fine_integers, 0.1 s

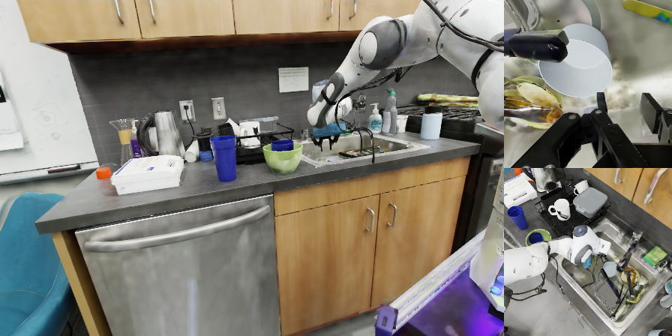R 760 -349 123, 23 -34 -91, 65 75 -12, 40. Camera -64 558 434, 82 -47 -31, -52 -85 -8
76008,-34917,12295,9431,26146,-3548,3988

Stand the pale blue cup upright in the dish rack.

76110,-36383,10347,9437,26038,-3501,4009
